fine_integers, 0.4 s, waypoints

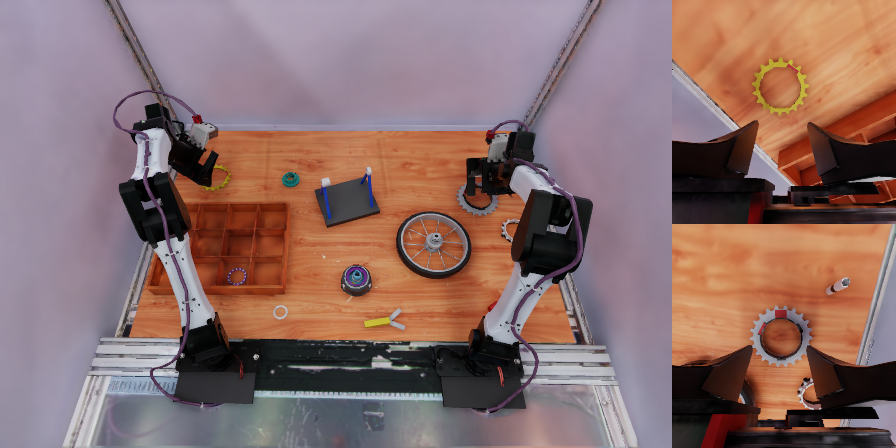R 463 -384 59, 61 5 -79, 8 -100 0, 87. L 502 440 64, 38 -24 -89, -56 -83 -2, 81. Camera -181 8 936, 51 3 -86, 2 -100 -2
46278,-38443,5925,-29466,-1226,-10028,8717,50188,44033,6435,28151,-8663,6731,8062

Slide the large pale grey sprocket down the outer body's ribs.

46570,-38377,5689,-29312,-1269,-10121,8840,50617,43998,4622,27497,-8910,6956,8078
